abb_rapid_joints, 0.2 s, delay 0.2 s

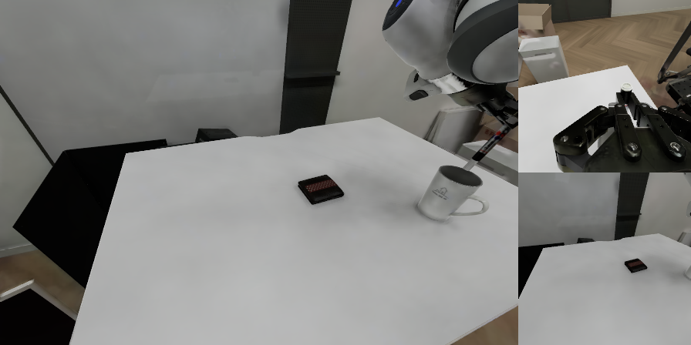R joints 6 16 -9 -122 -54 103 -42, 466 -221 267, -32 -80 -50, -93 36 2, 14. Camera 284 389 427, 73 -30 -61, -37 -93 2
MoveAbsJ [6.1,15.9,-8.7,-121.9,-53.5,102.7,-42.3], vmax, fine, tool0;
g_MoveTo 14.4;

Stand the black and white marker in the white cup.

MoveAbsJ [6.3,22.9,-8.8,-121.3,-54.3,106.7,-36.1], vmax, fine, tool0;
g_MoveTo 0.0;
